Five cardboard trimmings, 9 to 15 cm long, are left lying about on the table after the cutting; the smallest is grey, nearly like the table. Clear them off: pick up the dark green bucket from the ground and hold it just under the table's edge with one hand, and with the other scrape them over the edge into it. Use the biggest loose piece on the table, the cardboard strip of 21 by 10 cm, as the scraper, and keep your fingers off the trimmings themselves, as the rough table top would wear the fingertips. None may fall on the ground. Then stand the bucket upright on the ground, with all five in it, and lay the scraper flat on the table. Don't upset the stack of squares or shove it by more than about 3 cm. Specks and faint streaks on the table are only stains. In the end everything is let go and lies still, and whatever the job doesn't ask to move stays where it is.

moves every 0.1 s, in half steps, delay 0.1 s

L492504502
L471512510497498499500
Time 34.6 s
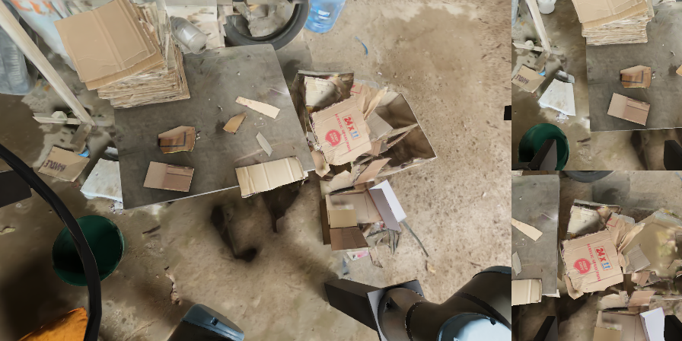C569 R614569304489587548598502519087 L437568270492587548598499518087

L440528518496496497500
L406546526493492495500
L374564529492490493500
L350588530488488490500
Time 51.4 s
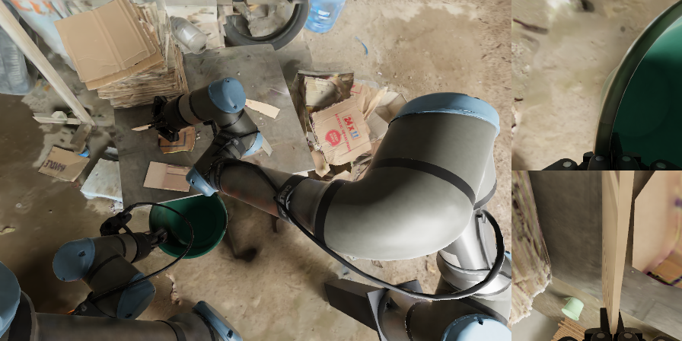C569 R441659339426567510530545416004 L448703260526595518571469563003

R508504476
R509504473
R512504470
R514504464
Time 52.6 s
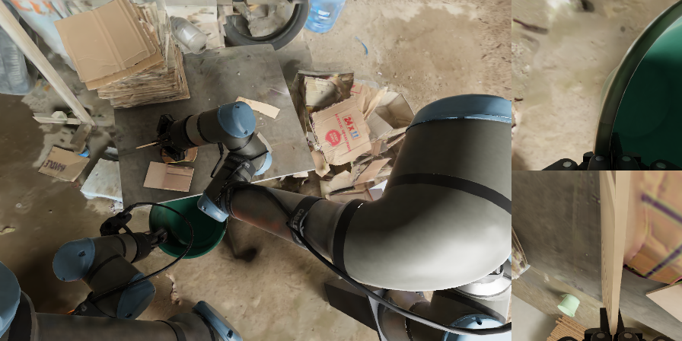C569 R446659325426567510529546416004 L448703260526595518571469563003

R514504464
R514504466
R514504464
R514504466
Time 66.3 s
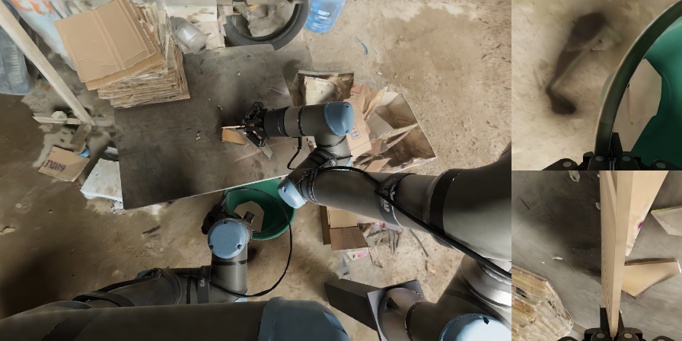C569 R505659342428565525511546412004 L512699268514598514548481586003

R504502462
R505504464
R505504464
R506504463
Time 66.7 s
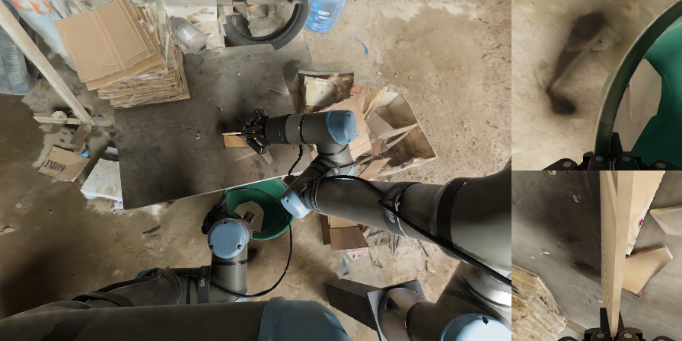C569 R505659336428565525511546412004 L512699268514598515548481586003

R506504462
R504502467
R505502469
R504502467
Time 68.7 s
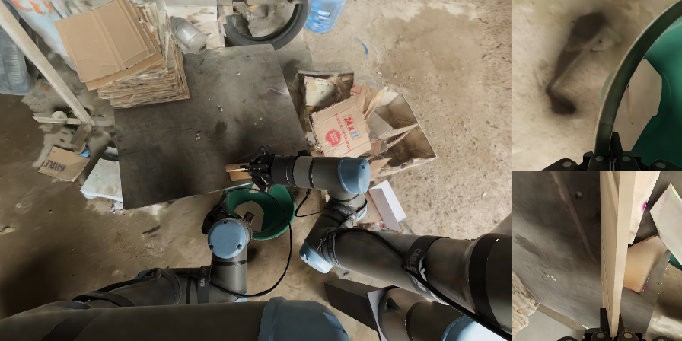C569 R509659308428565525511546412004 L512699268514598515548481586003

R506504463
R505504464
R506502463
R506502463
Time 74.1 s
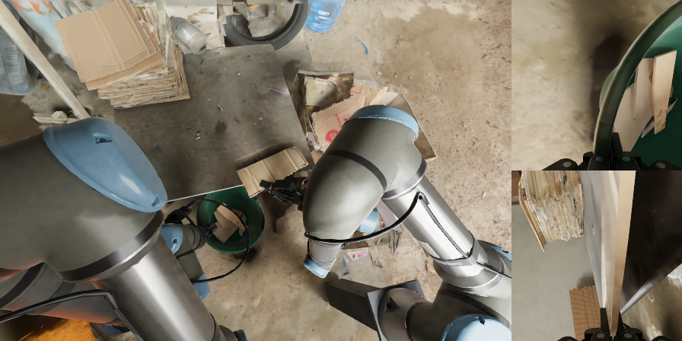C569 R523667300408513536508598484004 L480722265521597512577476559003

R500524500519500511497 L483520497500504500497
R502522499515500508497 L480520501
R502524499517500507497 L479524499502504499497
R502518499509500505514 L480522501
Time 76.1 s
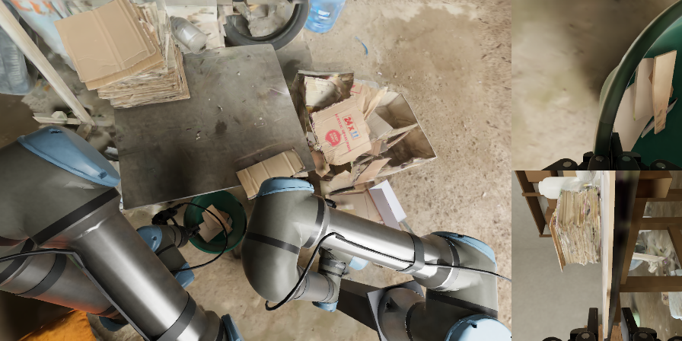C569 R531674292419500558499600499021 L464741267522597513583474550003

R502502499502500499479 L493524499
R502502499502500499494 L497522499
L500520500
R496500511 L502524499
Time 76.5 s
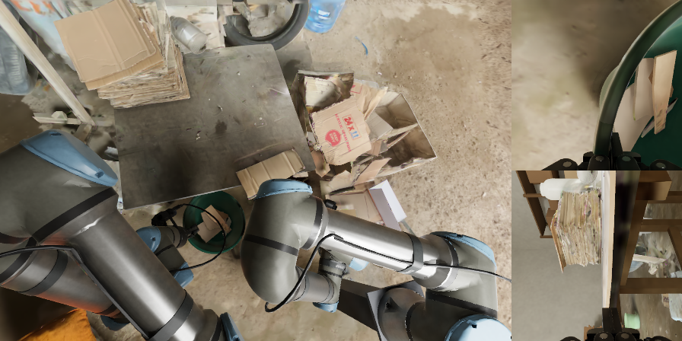C569 R531674292419500559500600500000 L463745267522597514583474549003

R496500524 L502522499
R493498530 L502520499
R495498521 L501514497
R495498512 L503508496
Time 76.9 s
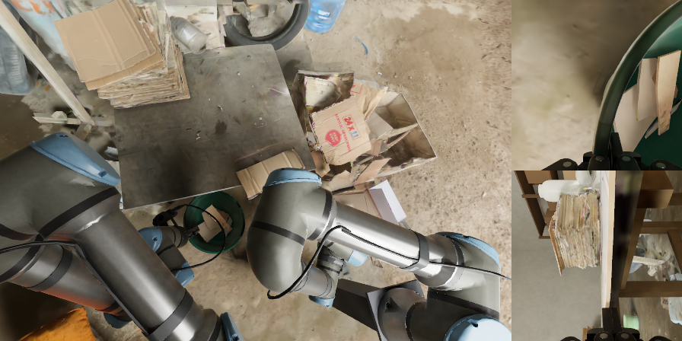C569 R530674296419500559500600500000 L463748267522596514583474549003

R495498513 L503502496500500500540
R493498521 L504502498500500500540
R494498528 L502500499498500501540
R494498528 L503502496497500499534
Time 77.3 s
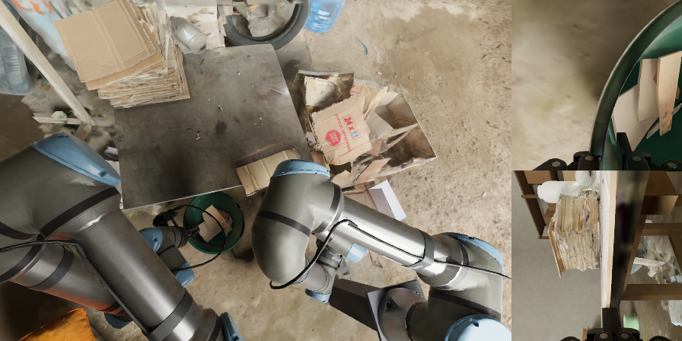C569 R529674299419500559500600500000 L463749267522597514583474549022

R497490508500500500523 L498490496500500500536
R502482490500500500523 L495476498502500499524
R504476476500500500522 L492466497500500500513
R505478479501500502510 L492470497
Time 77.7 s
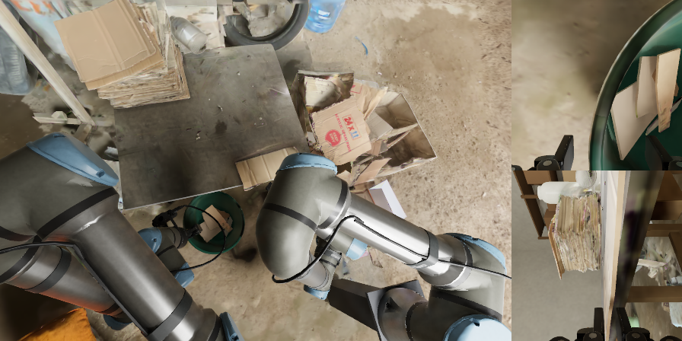C569 R529673300419501559500600500018 L462747267523596514583474549063

R503474483501500502540 L492470497500500500524
R503470487501500502540 L493470495500500500524
R502466490500500500540 L493466495500500500522
R502464490500500500540 L493466495500500500510
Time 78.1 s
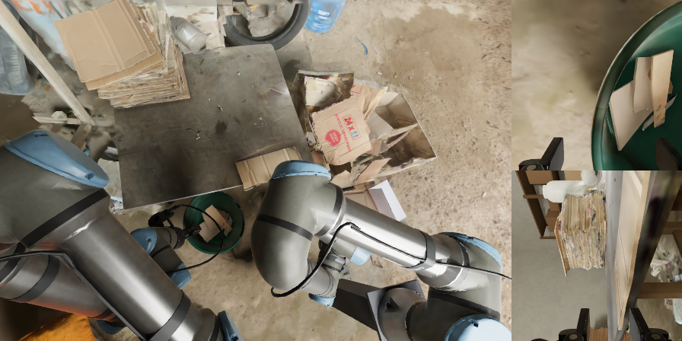C569 R530668297419500559500600500042 L461741266523596513583474549082

R502464490500500500539 L492466497
R502464490500500500527 L492466497
R502474495501500502516 L495476498
R501486497 L496488497
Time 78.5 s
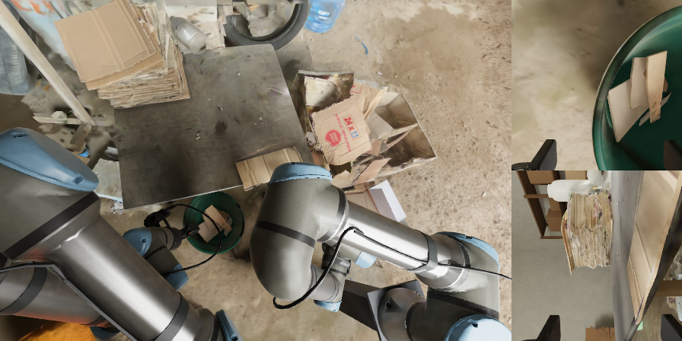C569 R530662295419501559500600499085 L460736265523596514583474549087

hold
hold
hold
hold
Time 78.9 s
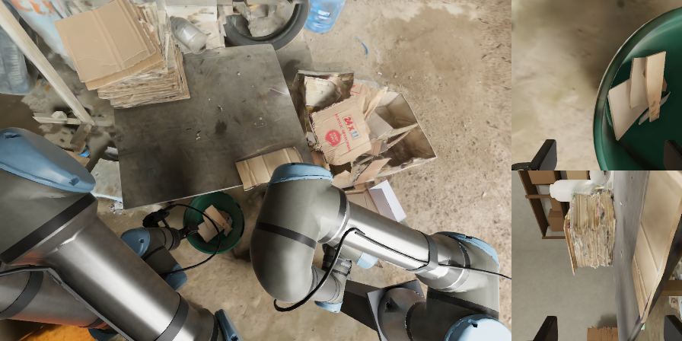C569 R531661295419500559500600500087 L459735265523596514583473549087

hold
hold
hold
hold
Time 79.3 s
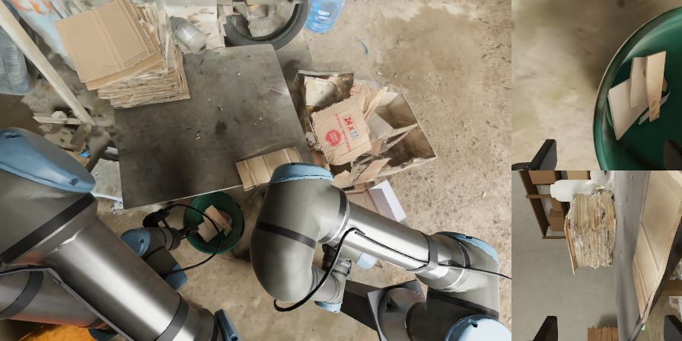C569 R531661295419500559499600500087 L459735265523596513583474549087

hold
hold
hold
hold
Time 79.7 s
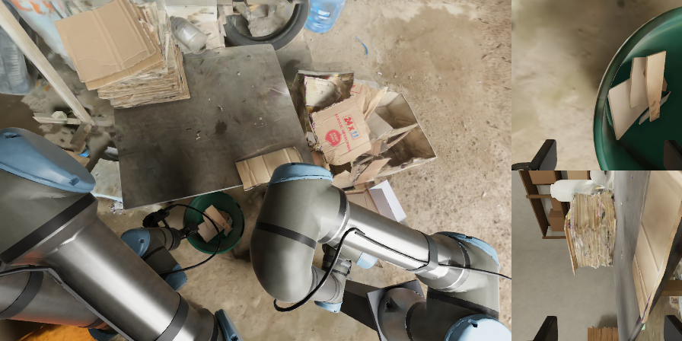C569 R531661295419500559499600500087 L459735265523596514583474549087

hold
hold
hold
hold
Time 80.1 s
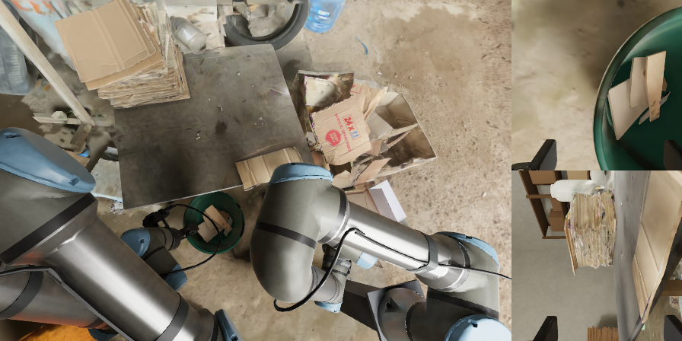C569 R531661295419500559499600500087 L459735265523596513583474549087

done
